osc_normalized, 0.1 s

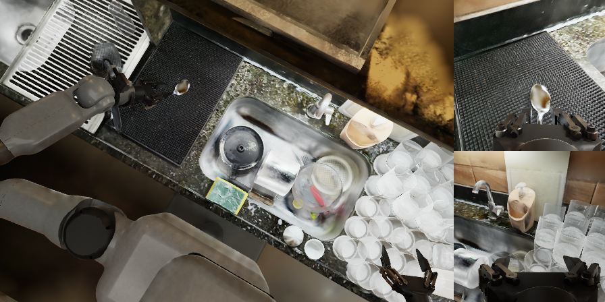R 295 -456 235, 75 31 -59, 38 -92 0, 89. L 418 371 67, 59 -32 -74, -48 -88 0, 33. Camera 181 10 1103, 14 8 -99, 48 -88 0

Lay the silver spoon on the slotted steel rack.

[0.000, 0.000, 0.000, 0.000, 0.000, 0.000, -1.00, -0.003, -0.001, -0.014, 0.000, 0.000, 0.000, 0.24]
